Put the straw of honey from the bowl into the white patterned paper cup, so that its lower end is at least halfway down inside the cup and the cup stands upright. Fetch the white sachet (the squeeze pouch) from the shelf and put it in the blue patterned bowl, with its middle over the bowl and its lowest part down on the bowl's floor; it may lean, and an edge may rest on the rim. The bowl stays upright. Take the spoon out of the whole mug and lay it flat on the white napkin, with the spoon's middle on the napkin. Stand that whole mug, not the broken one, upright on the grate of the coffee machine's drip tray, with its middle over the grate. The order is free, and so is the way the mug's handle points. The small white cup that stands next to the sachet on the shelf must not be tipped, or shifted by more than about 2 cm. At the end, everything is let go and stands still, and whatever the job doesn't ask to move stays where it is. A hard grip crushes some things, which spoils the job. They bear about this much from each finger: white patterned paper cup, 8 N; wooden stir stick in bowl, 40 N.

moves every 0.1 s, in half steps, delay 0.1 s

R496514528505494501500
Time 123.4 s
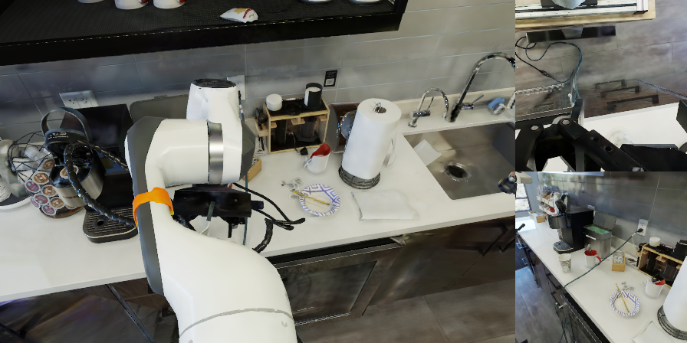C546 R476654351489597480401488496087e504603249

R491526555512486504500
R487538580517480506500
R490536569515482505500
R490538573515482505493
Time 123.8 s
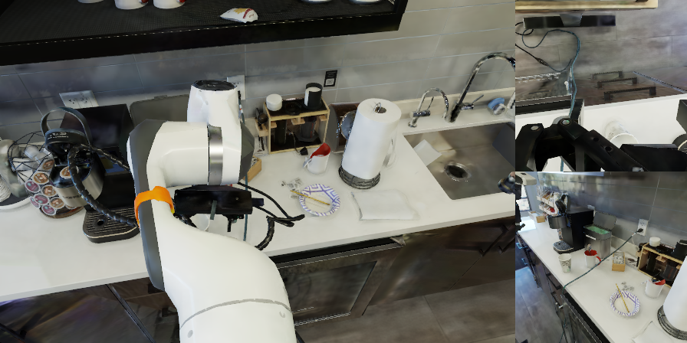C546 R475657357488598485401486490087e504602250

R490538581516480507493
R489540591519478508495
R492534572515482505500
R491536575515480505500
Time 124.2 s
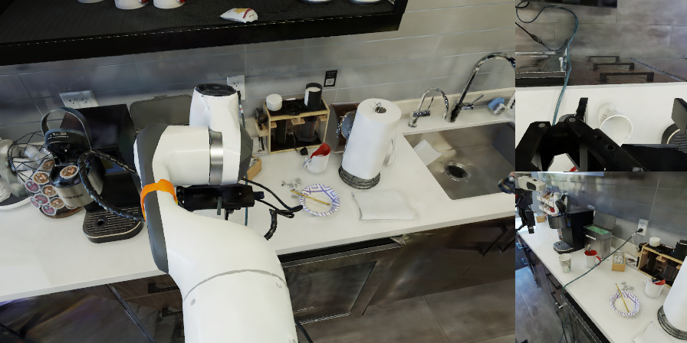C546 R473663368486599492403484481080e504600255

R490536581517478506500
R489540591520476507500
R492534572516482504500
R490536576516480507492
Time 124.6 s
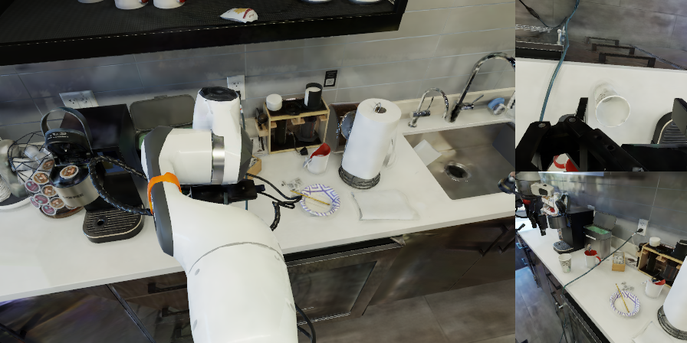C546 R472668378484599498406484471080e505597261

R488536582517480506492
R486540593521476508495
R488534573516482507500
R485536576514482508500
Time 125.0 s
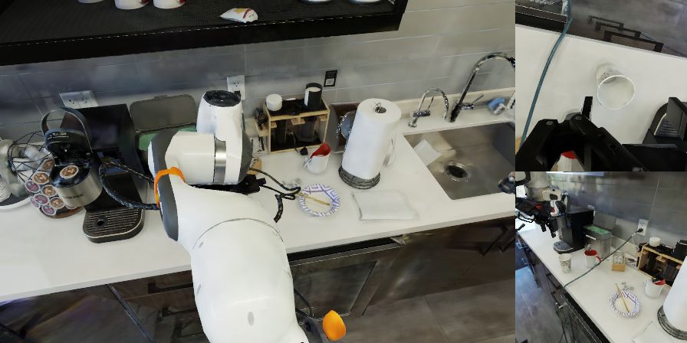C546 R471673389482598505409485461072e504596267

R481536581518480510500
R478538592521476511500
R483532576515482510500
R484534578515482510493
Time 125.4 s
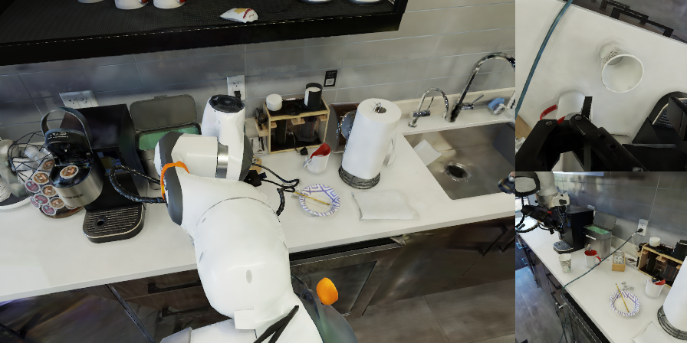C546 R469678400478597511414486451073e504594275

R483532585518480510493
R482534597521478511495
R484526582517482509500
R484530586516482507500
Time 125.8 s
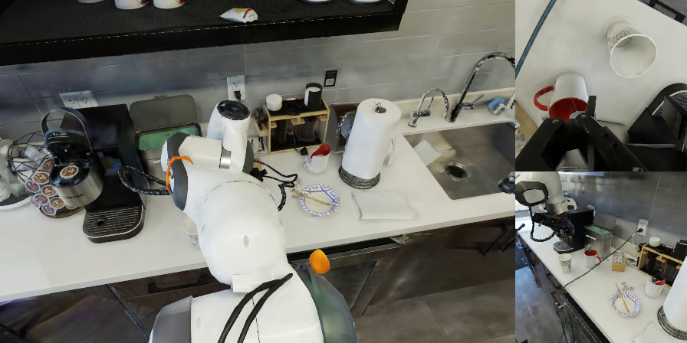C546 R467684409473595517419487443065e503593283

R481530593519480508500
R480534603521478508500
R484528586517482506500
R486532590517482506493
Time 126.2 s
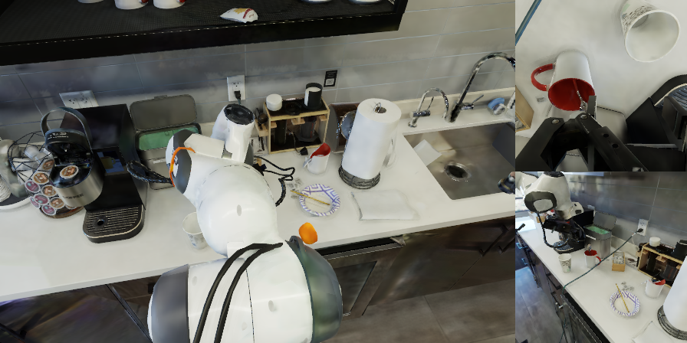C546 R465689419468592522425489435065e501593292

R485532595520480507493
R485532603521480508495
R489528591519482505500
R490526585516484504500
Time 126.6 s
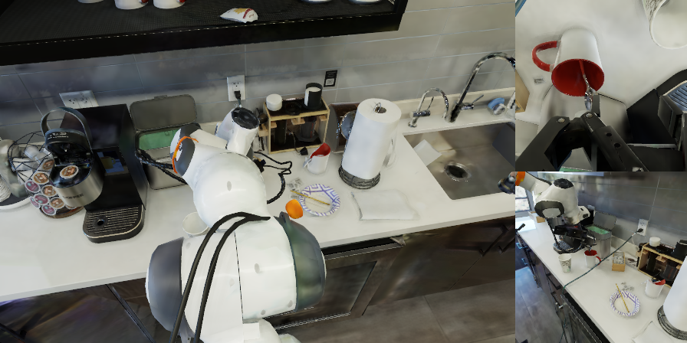C546 R463694429463589525432492427058e497595302

R490522576515486502500
R489516572515488502500
R491514563515490502500
R495512557513492502500
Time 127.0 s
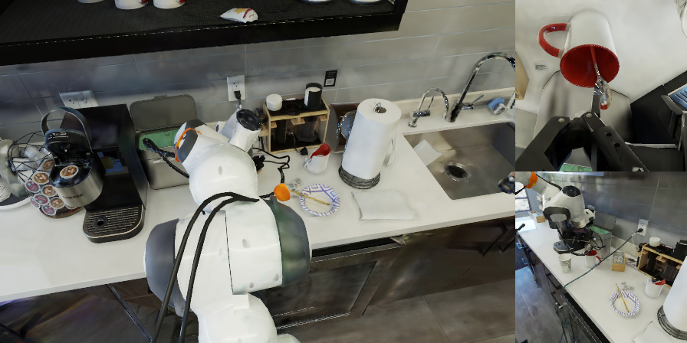C546 R462698437459587528437495423058e494596310

R497508549511494503500
R497506546510494501500
R500504542510494501500
R500504542510494501500
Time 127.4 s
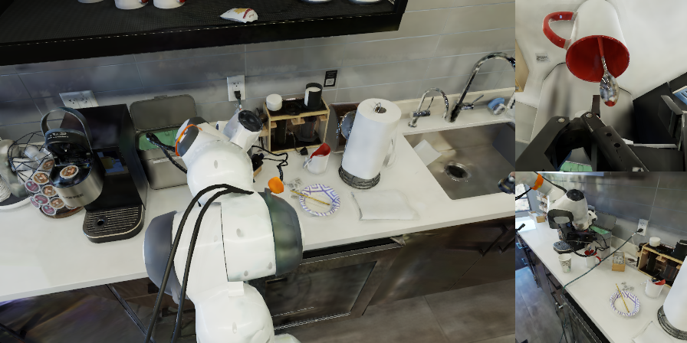C546 R461700442457586529440497420058e493598314

R501506541510496501500
R503504536508498502500
R504502530507498500500
R505498527507500500500
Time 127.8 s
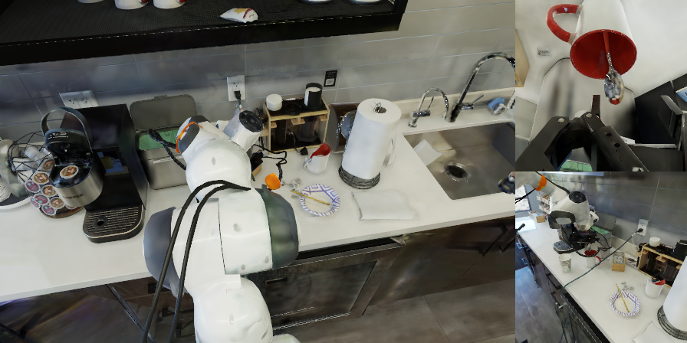C546 R460701444456585530441498419058e492599316

R504496523507500500500
R503496521
R505496520
R503498517
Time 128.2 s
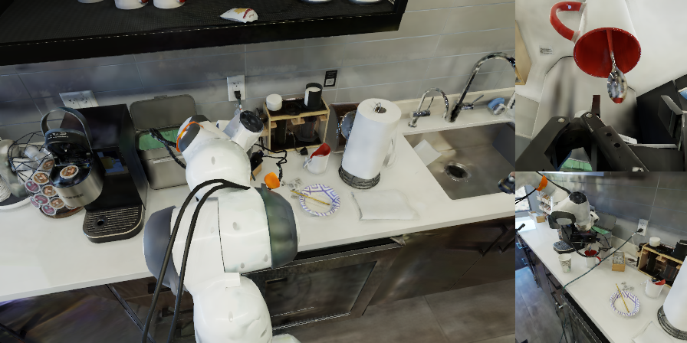C546 R460701445456584531441499419058e491599317

R503500512
R502500508
hold
hold
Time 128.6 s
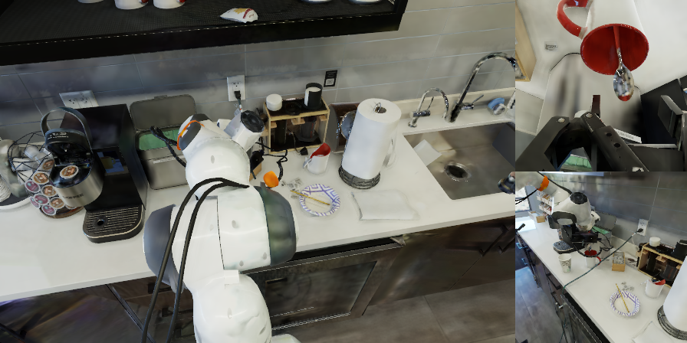C546 R461701447456584532441500419058e491600318

hold
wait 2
R484520505498496501494
R469542514498492501494
R452562522498490501494
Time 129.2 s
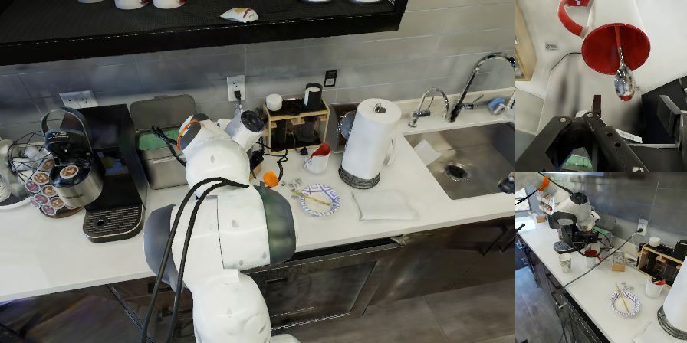C546 R460701448456584532442501419055e491600319

R442576528497488499500
R443572530499490498500
R450562530499492498500
R463544524
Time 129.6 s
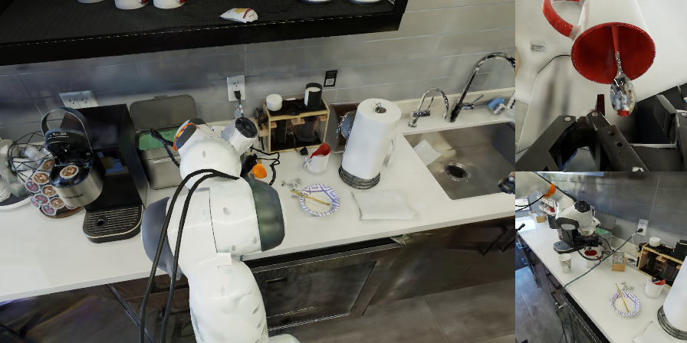C546 R454711450454584529446499416051e487604326

R473530521
R480514514
R485504509
R489500504
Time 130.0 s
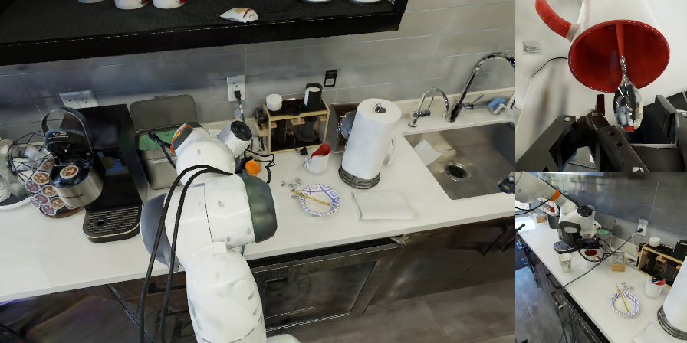C546 R451717453454585528447499415051e485607331

R490498503
R491498501
R491498501
R491500501
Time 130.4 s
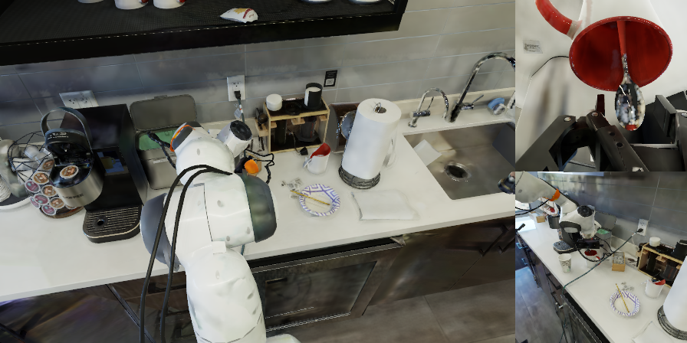C546 R451716453454584528447500415051e485607331

R496500500
hold
R500500500500500500493
R503500501500500500493
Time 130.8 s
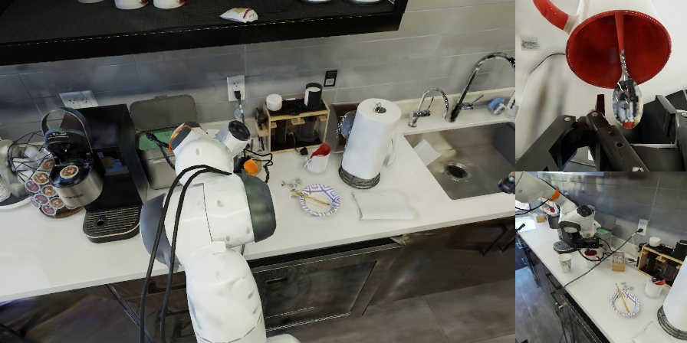C546 R449716453454584528448500415050e485607331

R502500499500500500495
hold
hold
hold
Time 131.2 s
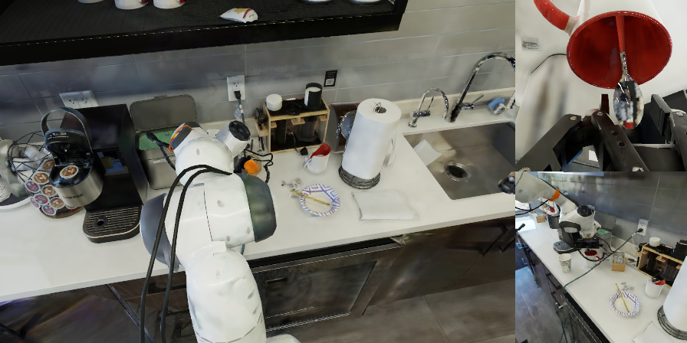C546 R450716453454584528448500415043e485607331

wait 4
R500500500500500500460
R500500500500500500460
R500500500500500500460
R500500500500500500469
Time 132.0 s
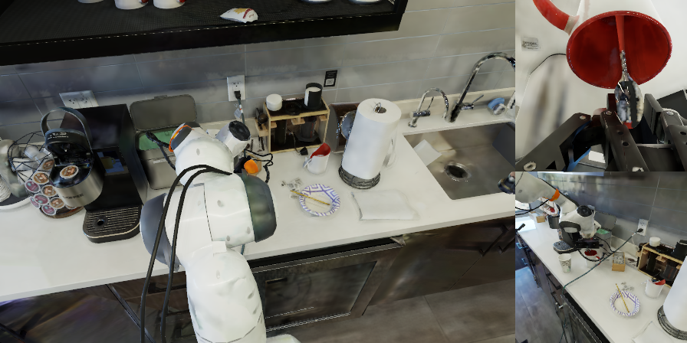C546 R450716453454584528448500415026e485607331

R500500500500500500478
R500500500500500500488
hold
hold
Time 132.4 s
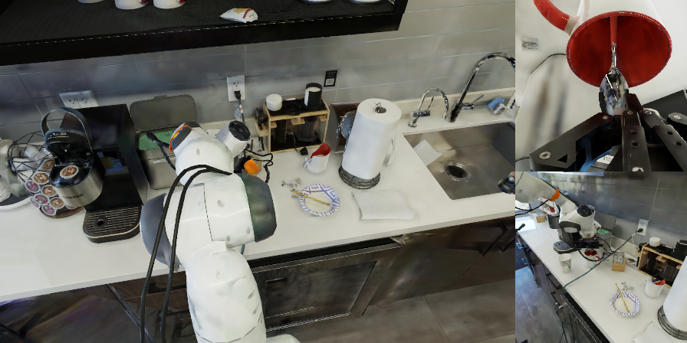C546 R450716453454584528448500415000e485607331

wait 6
R493476504
R485454509
R479430512
R476414510
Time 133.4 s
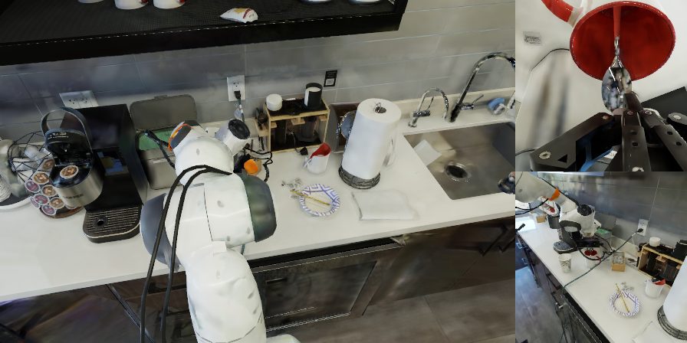C546 R449714455454584530448501415000e485607331

R477398500
R481390492493500500500
R492380486493500500500
R499374482492500498500
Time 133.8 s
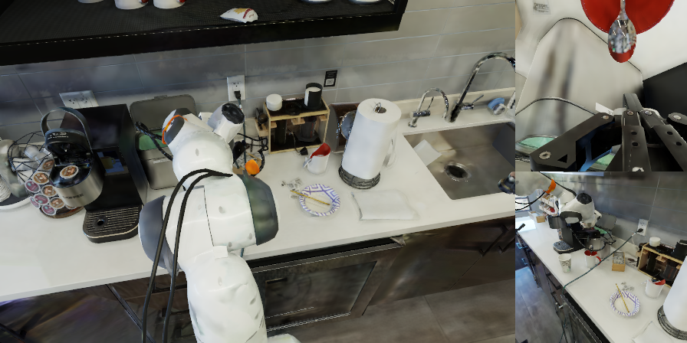C546 R445700458453583531448503415000e486605328

R505410481492502498500
R508448479492502498500
R508484479491502496500
R509502480488502496500
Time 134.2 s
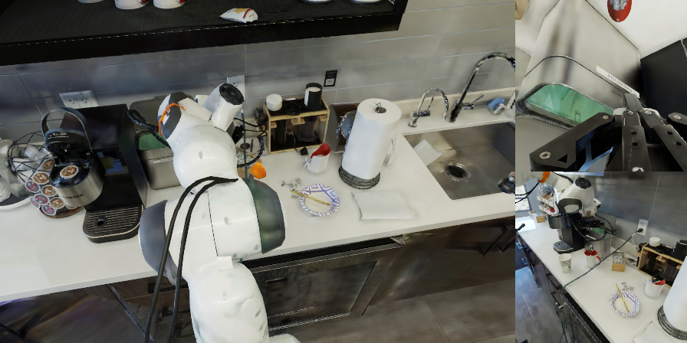C546 R444686458452582532448503415000e488603323

R508506481488502496500
R509506483491502496500
R506502487493500497500
R504498491
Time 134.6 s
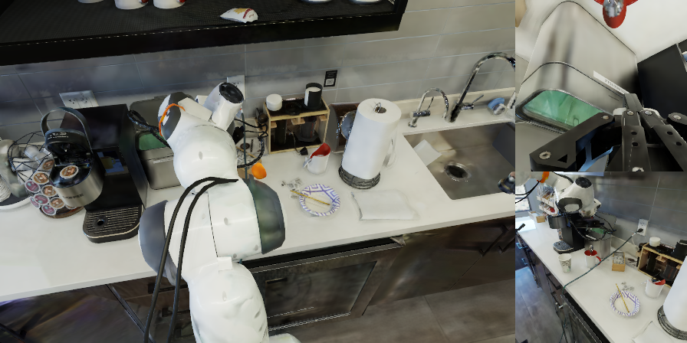C546 R445687457453583530447501415000e488602323

R501496495
R501494497
R499494498
R499496498
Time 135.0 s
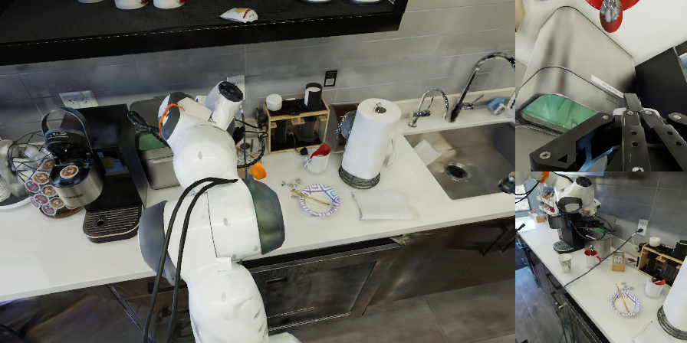C546 R445687456454584528447500415000e487602323

hold
hold
hold
hold
R517524494500502500518
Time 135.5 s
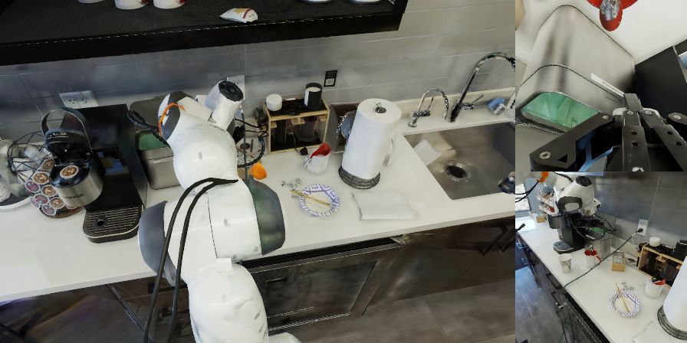C546 R445686456454584528448500415000e488602323

R533546489500502500518
R546562484500502500534
R550566486503502501525
R544558492505502501516
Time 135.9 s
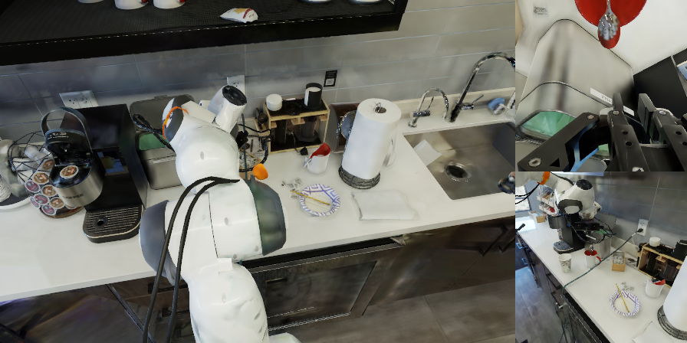C546 R449692454455585526447498415025e488602323

R529538499507502503507
R522532501508502502518
R516526504509502504518
R516526504509502504515
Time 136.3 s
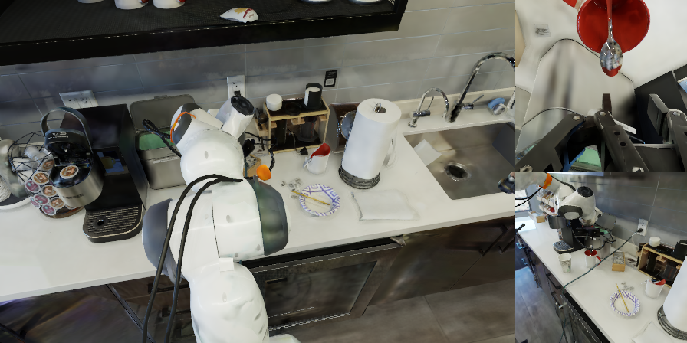C546 R454698452455586526446497416044e489602323

R519526505508500502506
R519524505508500502500
R517522506508502502500
R517522509508502502500
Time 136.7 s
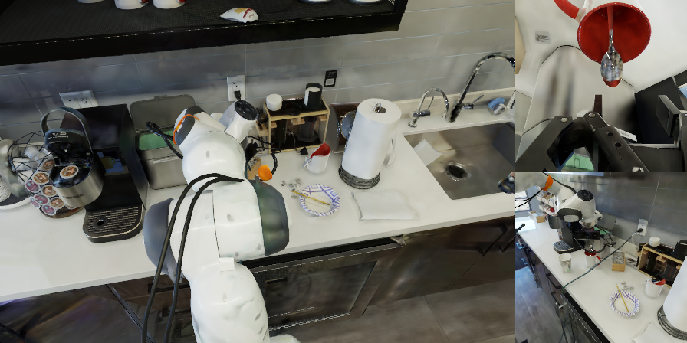C546 R456700451455586526447497416055e489602323

R516522507508502502500
R512518509508502502500
R509514511508502502500
R507510512508502502500
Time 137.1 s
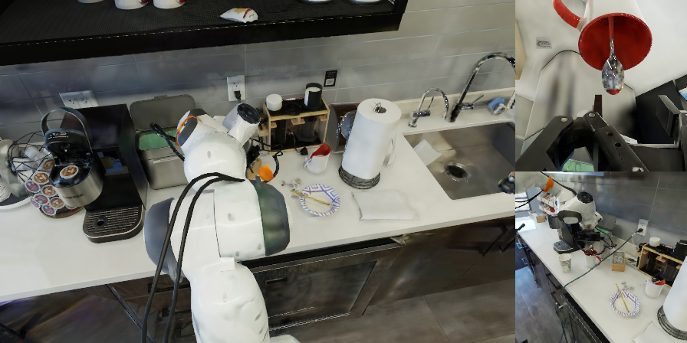C546 R457702450455585526446497416055e489602323

R505508513508502502500
R505508513508500502500
R503510510505500501500
R501508506
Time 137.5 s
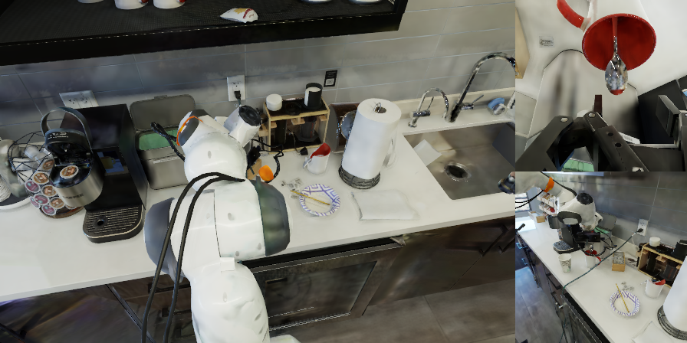C546 R458703451455585528446499416055e489602323

R499506505
R495502503
R497500502
hold
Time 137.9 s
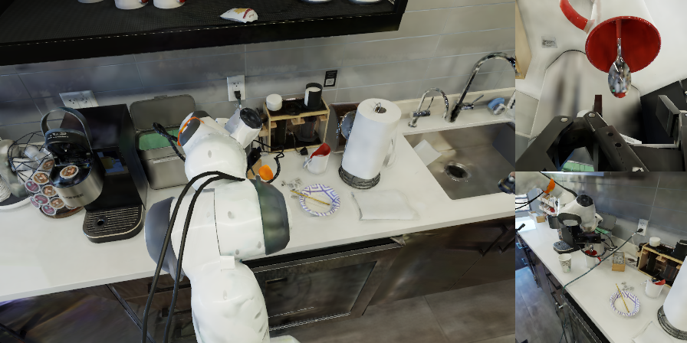C546 R458704451454584529446500416055e489603324

hold
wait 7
R486520508
R473542516
R463564524
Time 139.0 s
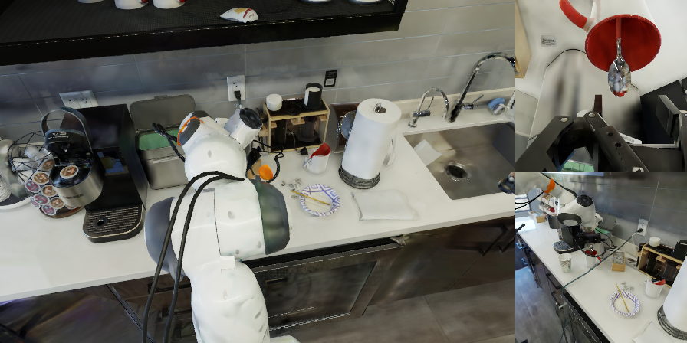C546 R457704452454584529446499416055e489603325

R460578534
R467572534502502499495
R473562533502502499495
R481544527
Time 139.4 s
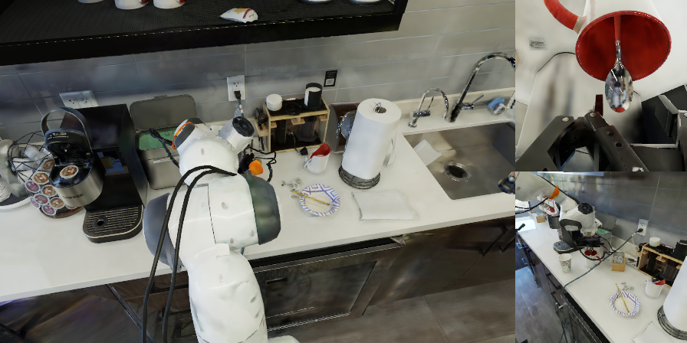C546 R452714454454584529446499416052e486607330

R486530523
R491516517
R496506512
R498502508
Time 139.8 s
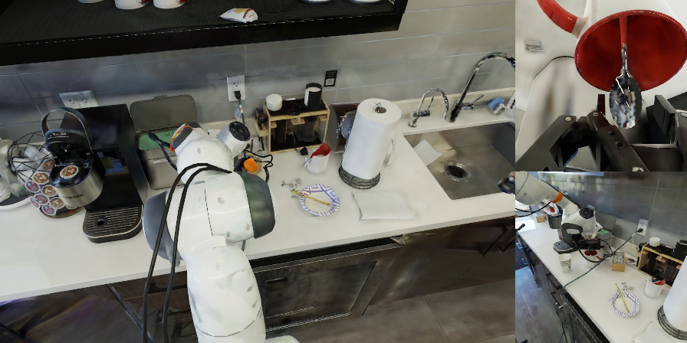C546 R449719456454584529445499416050e484610334

R500500507
R499500505
hold
hold
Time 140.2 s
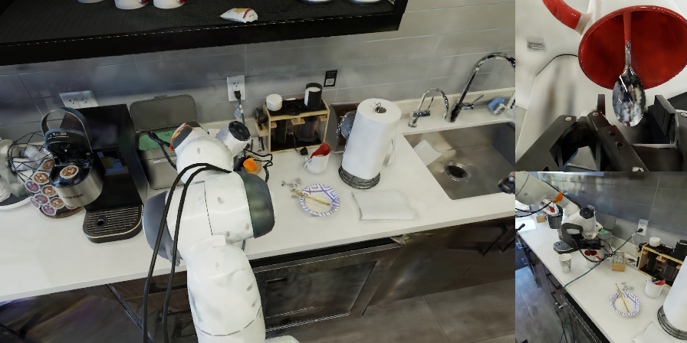C546 R449719457454584529445499416050e484610334

hold
hold
R500500500500500500494
R500500500500500500494
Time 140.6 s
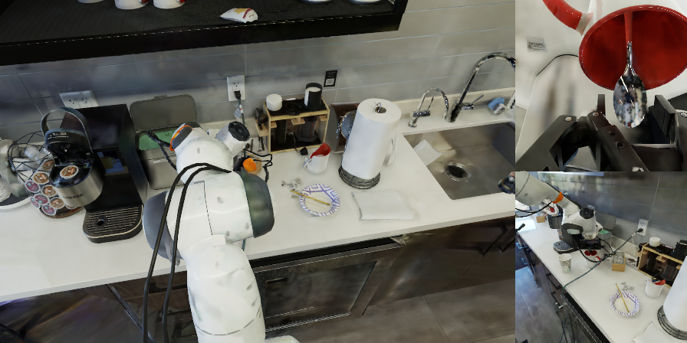C546 R449719458454584530445500416049e484610335

hold
hold
hold
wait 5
R500500500500500500460
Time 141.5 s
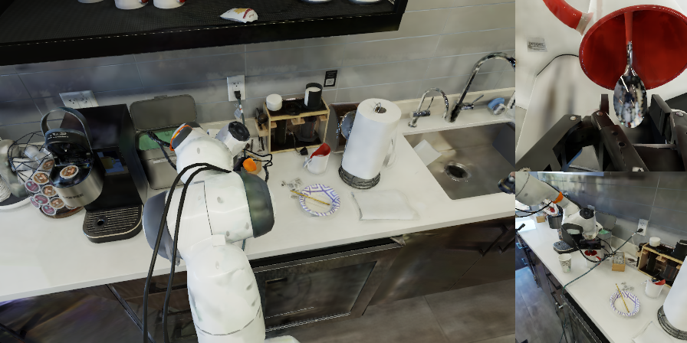C546 R449719458454584530445500416044e484610335

R500500500500500500460
R500500500500500500460
R500500500500500500469
R500500500500500500470
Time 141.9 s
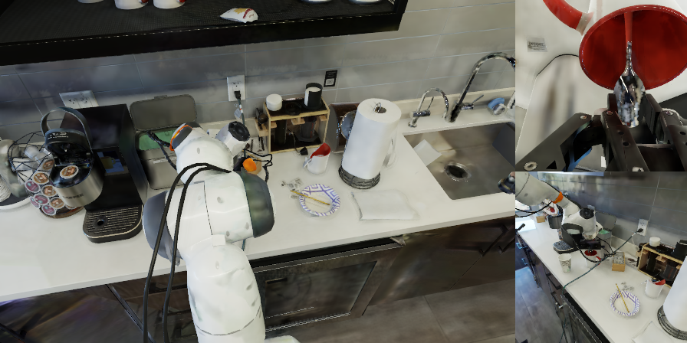C546 R449719458454584530445500416030e484610335

R500500500500500500470
R500500500500500500470
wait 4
R493478504
R485454509
R479430512
R477414509
R483398499
